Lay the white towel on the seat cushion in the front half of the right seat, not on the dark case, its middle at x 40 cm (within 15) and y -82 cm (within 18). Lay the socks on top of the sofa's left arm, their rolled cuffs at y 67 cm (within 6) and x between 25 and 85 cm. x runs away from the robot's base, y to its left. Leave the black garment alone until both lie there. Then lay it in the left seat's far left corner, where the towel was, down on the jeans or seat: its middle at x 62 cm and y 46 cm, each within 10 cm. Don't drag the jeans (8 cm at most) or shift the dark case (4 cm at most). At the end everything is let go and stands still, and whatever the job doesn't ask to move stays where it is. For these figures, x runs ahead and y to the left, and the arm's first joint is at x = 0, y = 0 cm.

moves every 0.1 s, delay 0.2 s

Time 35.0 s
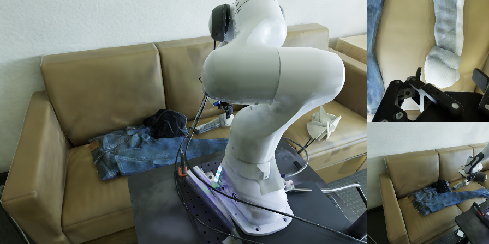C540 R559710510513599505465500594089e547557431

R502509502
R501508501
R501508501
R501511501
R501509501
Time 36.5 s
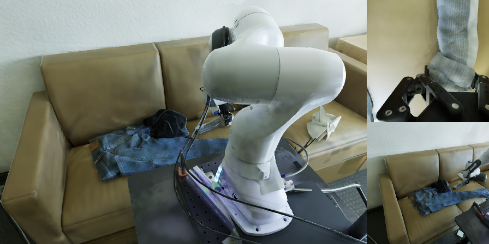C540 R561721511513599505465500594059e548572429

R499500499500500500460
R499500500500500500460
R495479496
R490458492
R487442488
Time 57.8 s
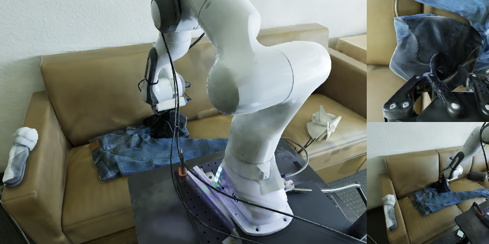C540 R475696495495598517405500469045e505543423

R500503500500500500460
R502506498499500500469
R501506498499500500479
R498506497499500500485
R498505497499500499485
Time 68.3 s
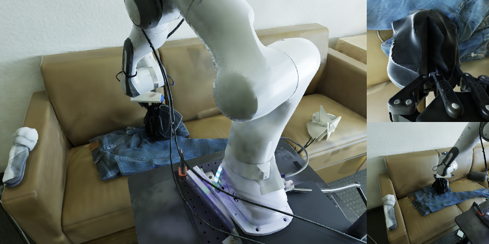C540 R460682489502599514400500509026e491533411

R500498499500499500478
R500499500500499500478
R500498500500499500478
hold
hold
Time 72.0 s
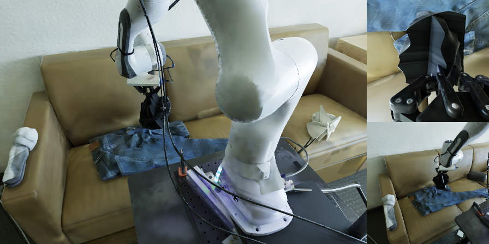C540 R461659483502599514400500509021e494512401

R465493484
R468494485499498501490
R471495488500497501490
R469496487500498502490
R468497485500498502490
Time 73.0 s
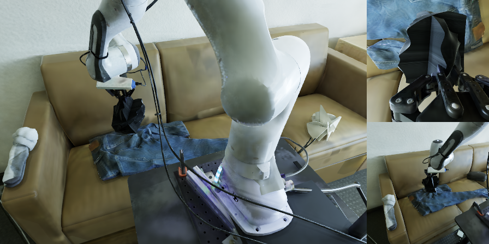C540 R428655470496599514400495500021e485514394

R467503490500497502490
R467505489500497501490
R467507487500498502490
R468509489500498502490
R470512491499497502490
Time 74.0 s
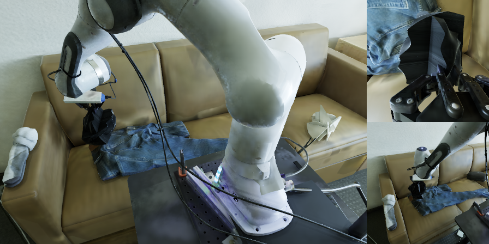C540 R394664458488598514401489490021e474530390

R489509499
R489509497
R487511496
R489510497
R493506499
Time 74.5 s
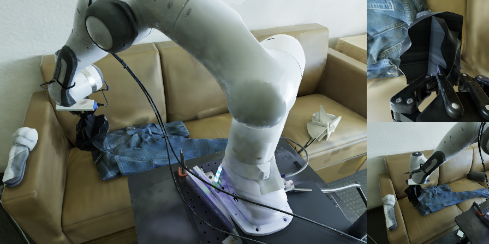C540 R387671456487598514401489489021e471539390

R494504499
R495504499
R495504499
R495504499
R496505499
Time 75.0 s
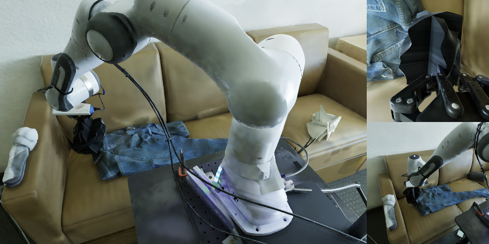C540 R384674455487598514401489489020e470544389

R498504500
R500502500
R502501501
R502501501
R502501501
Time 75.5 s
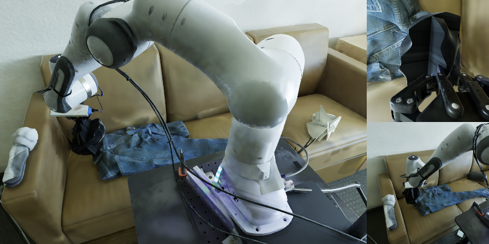C540 R382675455487598514401489489020e469546389

R502501500
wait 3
R499503500
R497506499
R497507499
R497508500
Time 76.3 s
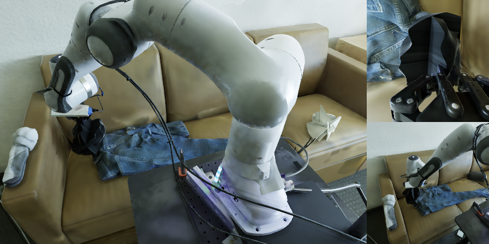C540 R382675455487598514401489489020e469547389

R497506500
R497505500
R497506500
R495504500
R495503500
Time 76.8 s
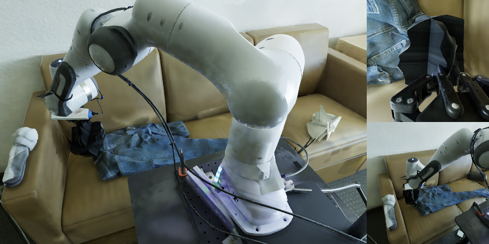C540 R381679455488598514401489489019e469551389

R496504500
R496505500
R496506499
R496505499
R495504500
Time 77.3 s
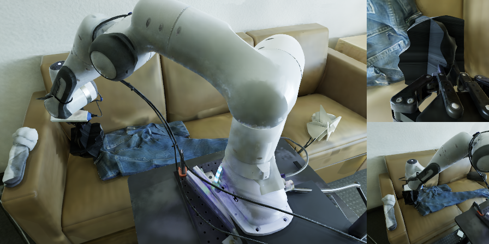C540 R380682454488598514401489489019e469555389

R496503500
R496505500
R496505499
R495504499
R496504500
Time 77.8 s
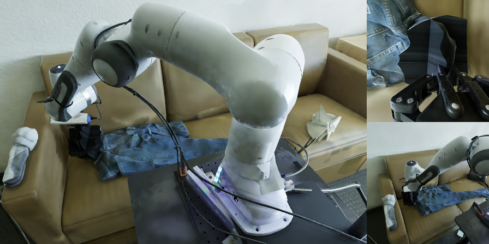C540 R379685454488598514401489489018e469559389

R496505500
R496505500
R495504500
R495504500
R496504500
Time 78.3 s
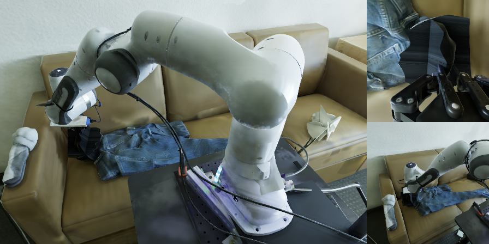C540 R377688454487598514401489489018e470564389

R496505499
R496505499
R496504499
R497503499
R499502498
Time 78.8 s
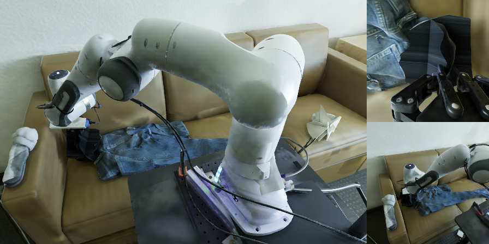C540 R376690454488598514401489489018e470568389

R499502497
R499502497
R499502497
R499502497
R499502497
R499502497
R499502497500500500540
R500501497500500500540
R500501497499500500540
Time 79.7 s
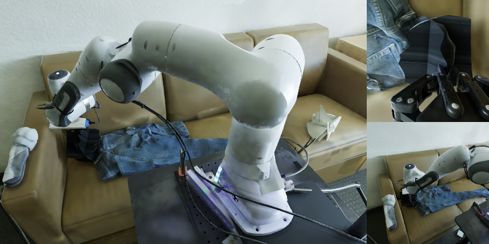C540 R376690454487598514401489489018e470569389

R499500500500500500540
R508476496500500501540
R518456489500500500540
R526439482500500500532e496401492
R529438479499500499522e504409489
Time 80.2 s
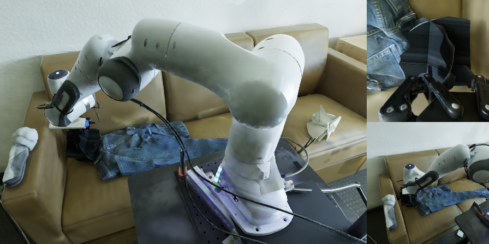C540 R377684453487598515401488489067e470560388

R528448483500499500513
R525453487
R516470491
R507489495
R501506501
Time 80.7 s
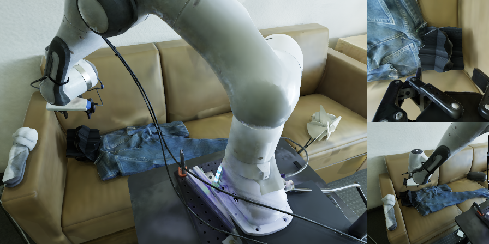C540 R389656445487598514401488489089e472527384

R499505502
R499497501
R500497500
hold
hold
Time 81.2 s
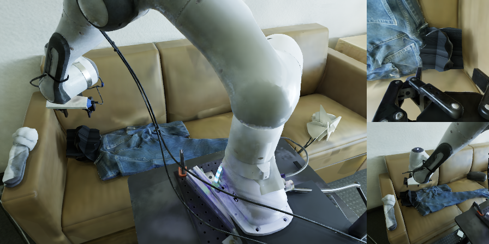C540 R388658445487598514401489489089e473524383

hold
hold
hold
hold
hold
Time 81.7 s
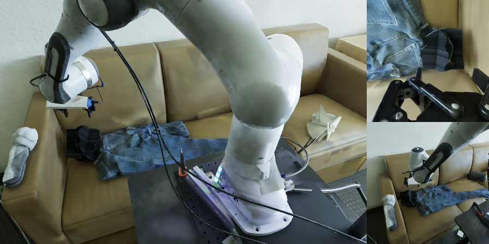C540 R389658445487598514401489489089e473524383

hold
hold
hold
hold
hold
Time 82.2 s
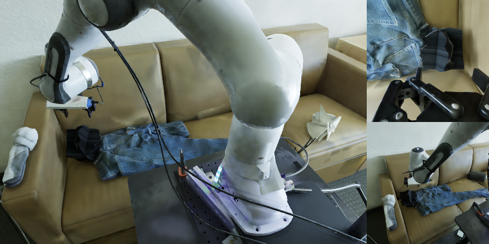C540 R389658445487598514401489489089e473524383

hold
hold
hold
hold
hold
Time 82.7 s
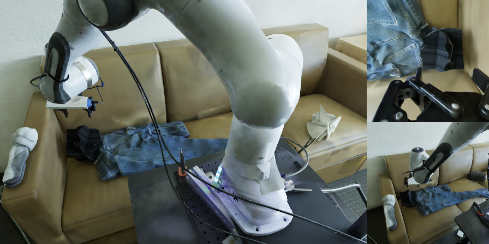C540 R389658445487598514401489489089e473524383

done
